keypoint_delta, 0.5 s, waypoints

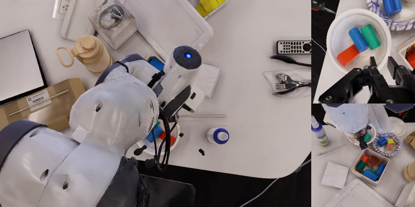R 21 1065 59, -16 93 -32, -19 29 94, 25. Camera 1177, 0 100 8, 100 0 0

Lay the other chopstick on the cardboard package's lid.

R629536515479483483483489472
